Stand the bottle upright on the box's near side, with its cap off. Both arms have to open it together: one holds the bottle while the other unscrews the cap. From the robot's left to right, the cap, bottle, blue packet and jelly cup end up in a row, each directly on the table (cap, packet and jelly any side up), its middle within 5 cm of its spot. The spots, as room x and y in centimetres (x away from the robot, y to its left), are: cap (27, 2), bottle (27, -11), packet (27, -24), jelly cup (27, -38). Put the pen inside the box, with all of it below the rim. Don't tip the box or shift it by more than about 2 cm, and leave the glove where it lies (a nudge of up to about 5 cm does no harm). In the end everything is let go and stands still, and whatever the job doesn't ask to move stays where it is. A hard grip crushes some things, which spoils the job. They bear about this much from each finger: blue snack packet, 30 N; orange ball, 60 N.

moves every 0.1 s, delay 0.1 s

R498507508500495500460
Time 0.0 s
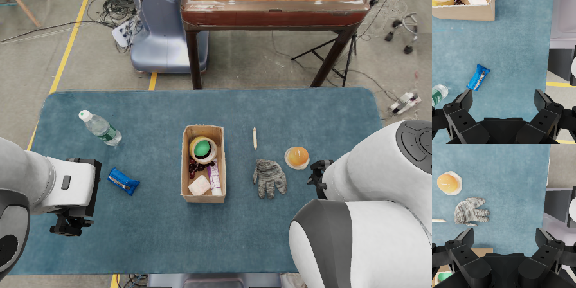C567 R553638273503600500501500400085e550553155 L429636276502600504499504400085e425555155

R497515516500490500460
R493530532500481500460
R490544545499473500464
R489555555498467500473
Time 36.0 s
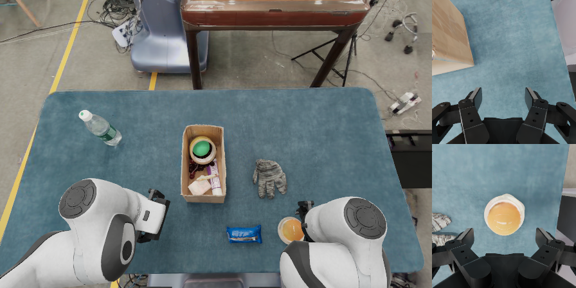C567 R561690262500600500501500400085e555547179 L453681275519598500471506404060e427546186

L462460558498510505500
L463462560498511505500
L461465561497510505500
L460467562496510505500
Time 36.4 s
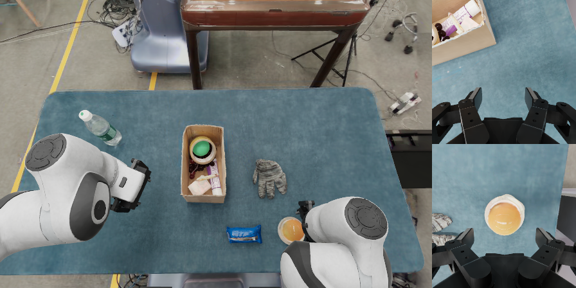C567 R561690262500600500501500400085e555547179 L443667293516599502462508408060e427546190

L456470563496510506500
L454472564496510506500
L451476564497510506500
L448478564497510507500
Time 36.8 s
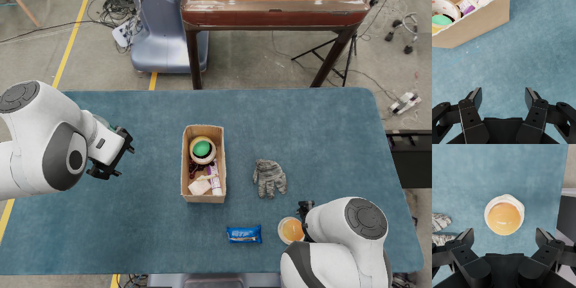C567 R561690262500600500501500400085e555547179 L431657312511599502454507412060e426547201

L444483563497510507500
L441486562496511507500
L440491559496510507500
L439496556496510507500
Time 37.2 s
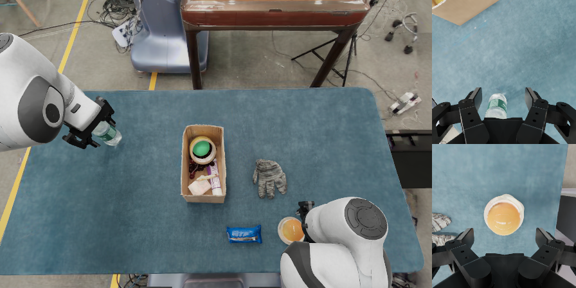C567 R561690262500600500501500400085e555547179 L416651330506600503445506417060e424550215

L445500547496509506500
L450503539496508506500
L461503527496506505500
L469502519496504504500
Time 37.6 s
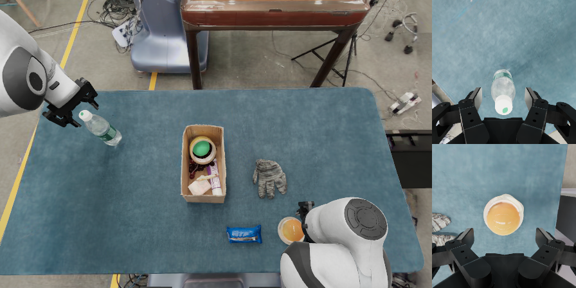C567 R561690262500600500501500400085e555547179 L402652343503600503438504421060e422554227

L480500509496503503500
L486498503496502503500
L489497498497501503500
L490497496497500502500
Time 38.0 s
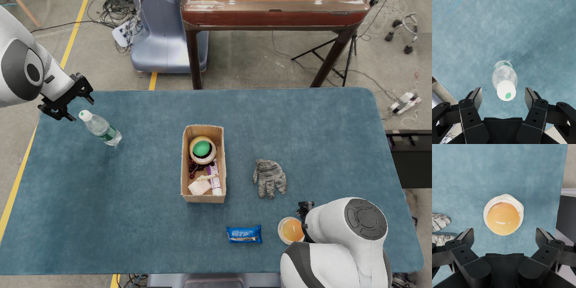C567 R561690262500600500501500400085e555547179 L399653346502600503436503423060e421557231

L491497494497500502500
L491497494497500502500
L492497495497500502500
L494498497
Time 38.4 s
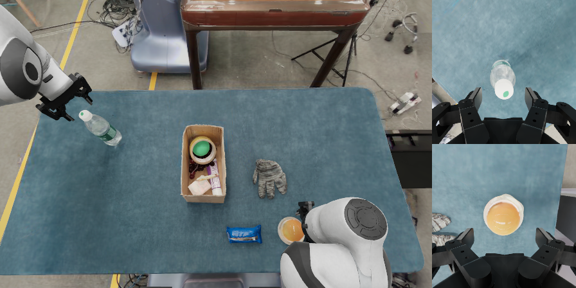C567 R561690262500600500501500400085e555547179 L398652345501600501436501423060e421557232

L498499499
hold
hold
hold
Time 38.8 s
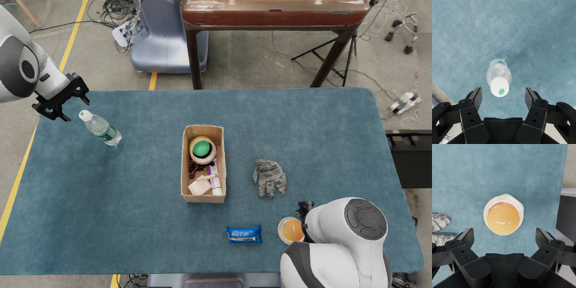C567 R561690262500600500501500400085e555547179 L397652345500600500436500423060e421557232

hold
hold
hold
hold
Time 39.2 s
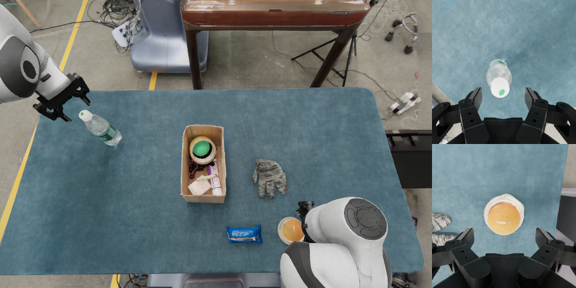C567 R561690262500600500501500400085e555547179 L397652345500600500436500423060e421557232

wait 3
L500507502
L500514505
L501519505
L501522506
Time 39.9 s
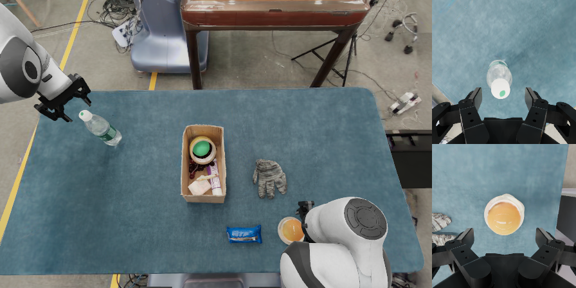C567 R561690262500600500501500400085e555547179 L397654345500600498436499423060e421558233

L501521507
L501518507
L501514505
L501511504
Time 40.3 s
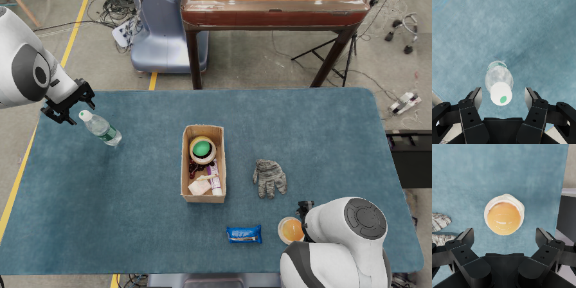C567 R561690262500600500501500400085e555547179 L397659346500600497436498423060e421559235

L501507504
L501505503
L501503503
L501503502
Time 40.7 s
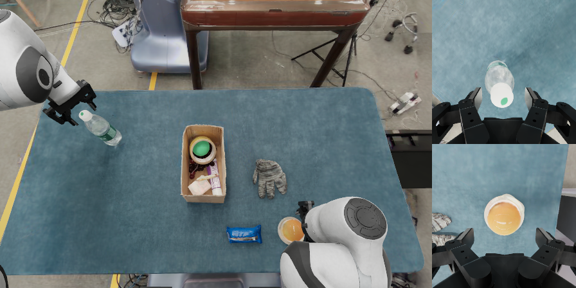C567 R561690262500600500501500400085e555547179 L397661346500600497436498423060e421560236

L501502502503499500460
L501503502503499500460
L501503501502499500460
L502502499501499499460
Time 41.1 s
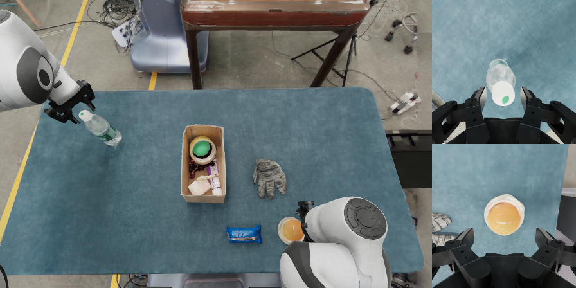C567 R561690262500600500501500400085e555547179 L397661347499600499436499423040e421560236

L502501499501499499460
L502500499500500499469
L502500498500500499469
L502500498500500499469
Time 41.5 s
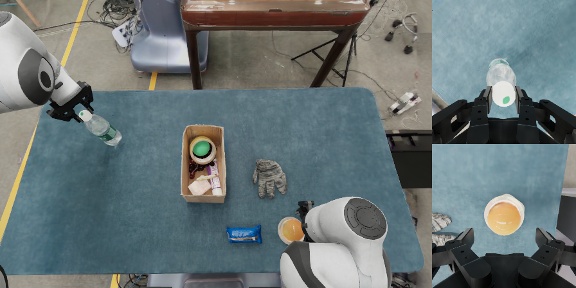C567 R561690262500600500501500400085e555547179 L397661347499600500436500423031e421559236

L502500498
L502500498
L502500498
L501500498
L501491499
L501482499
L501477500
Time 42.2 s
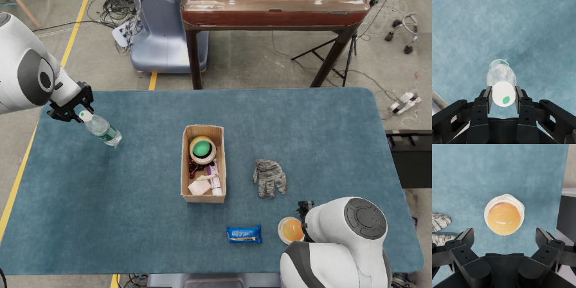C567 R561690262500600500501500400085e555547179 L397661347500600500437500423031e421559236

L501472500
L499473499
L498477500
L498481501
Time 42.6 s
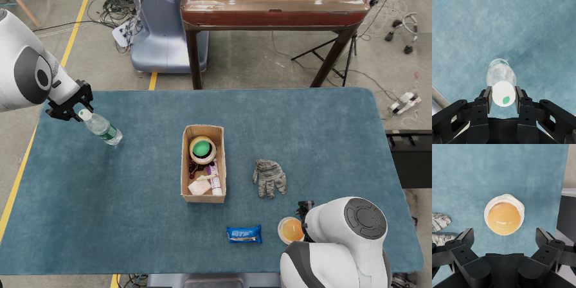C567 R561690262500600500501500400085e555547179 L398658346500600500436500423031e421558235

L498484501
L498486501
L498486501
L497487502
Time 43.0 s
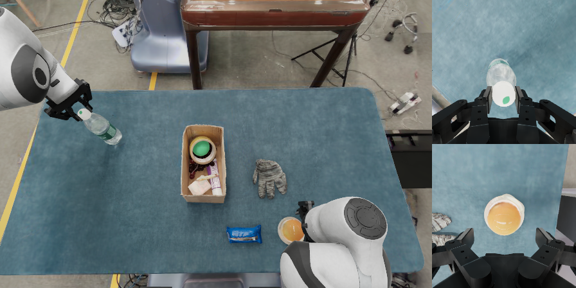C567 R561690262500600500501500400085e555547179 L398657346500600500436500423031e421558234

L497489502
L497494502
L497499501
L498502500
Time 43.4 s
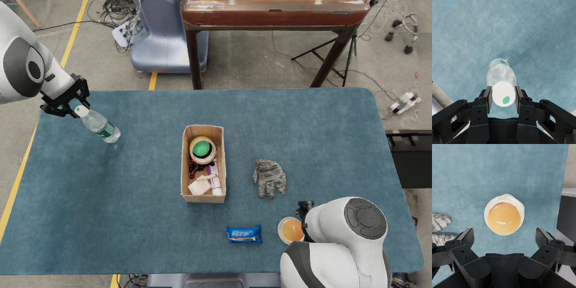C567 R561690262500600500501500400085e555547179 L398653347501600500437500423031e421558233

L498503500
L499503500
L499503501
L499503501
L499503501
L499503501
hold
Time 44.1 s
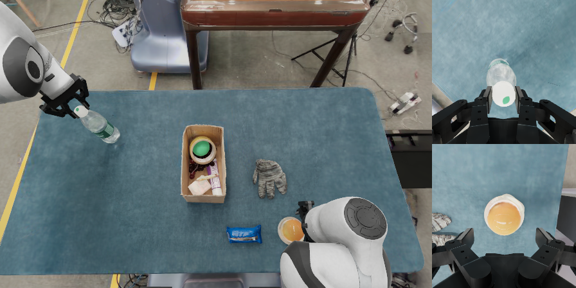C567 R561690262500600500501500400085e555547179 L398654346500600499436500423031e421558234

hold
hold
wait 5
R492499500500500505500 L507499492501501500490
R484498500500500510500 L513500481501503500490
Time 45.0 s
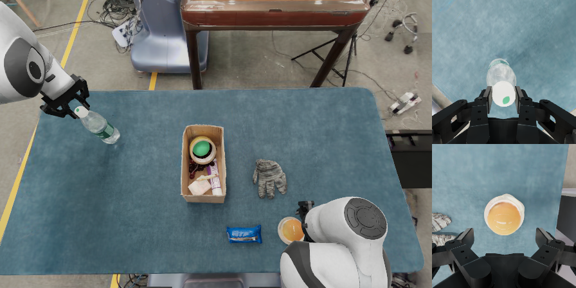C567 R560690262499600500501500400085e556547179 L398654347500600499436499423031e421558233

R469496500500500520500 L525500463501505500490
R458494499500500527500 L535500446500507500490
R447491499500499533500 L542498432500508500490
R441488498500498537500 L545497425501508500490
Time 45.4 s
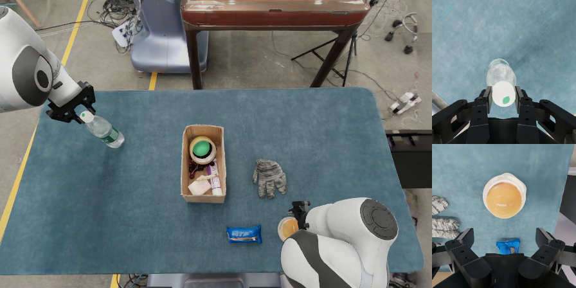C567 R550690262476597501499500400085e562547180 L405656339500600498432499427031e423554227

R437486499500498539500 L545497422502508500490
R436485499501498540500 L543498420502508500490
R436485500501498541500 L542499420502508500490
R437485501501498541500 L542499421502507500490
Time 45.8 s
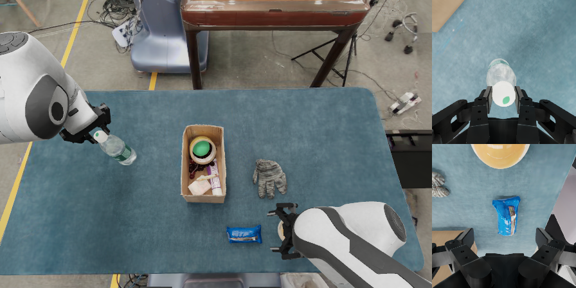C567 R532687261439579501499500400085e571549185 L418655321500600498425498434031e425549211

R442487502501498538500 L542500422502507500490
R448490503500498534500e448495576 L542500423502506500490
R458494504500497528500e421497580 L542500425503506500490
R467499504500497522500 L543500426503505499490
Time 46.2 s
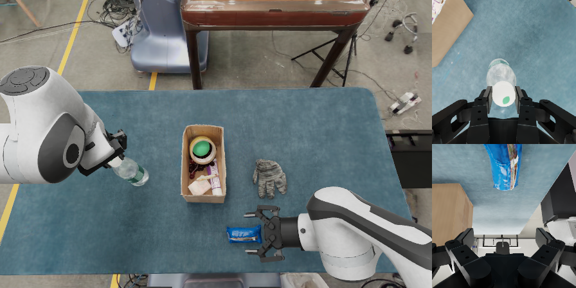C567 R514681260412548503498501400085e568549198 L432655302499600497420498441031e427546194

R478505502500496515500 L545500429503505499490
R484508499499496511500e425514558 L547500430503505498490
R490506498498497507500e446512539 L551500433502506498490
R494504498499497504500 L553500435502506497490
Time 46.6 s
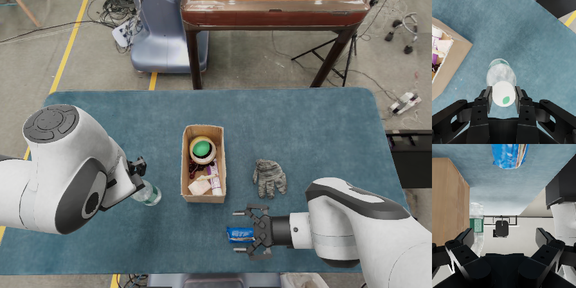C567 R508682261407536502499501400085e550550213 L445655286498600499415497447031e426547178

R496502498499497502500 L556500439501507497490
R496498498499498502500 L557499441500507497490
R496496498499499503500 L560498448499507498490
R496495497499499503500 L563498454499507498490
